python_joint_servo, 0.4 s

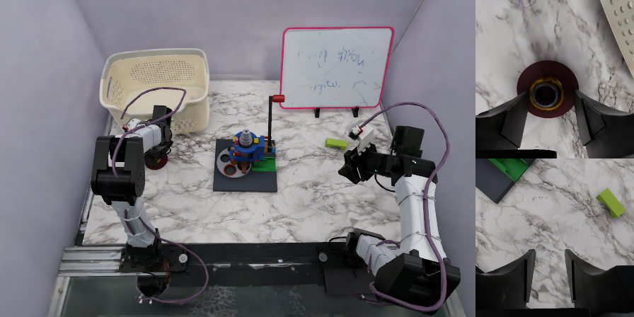R joints -16 55 49 -52 -38 -45, 233 -283 176, 57 47 -67, 64 -77 0, 42. L joints -5 106 62 -30 -29 -62, 366 343 20, 27 48 -84, 88 -47 2, 60. Camera -168 55 940, 49 -1 -87, -1 -100 1
right.servo_j([-0.278, 0.968, 0.863, -0.904, -0.664, -0.785])
right.gripper.move(0.042)
left.servo_j([-0.084, 1.852, 1.087, -0.515, -0.511, -1.077])
left.gripper.move(0.060)

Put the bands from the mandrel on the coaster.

left.servo_j([-0.112, 1.819, 1.110, -0.596, -0.525, -1.108])
left.gripper.move(0.062)
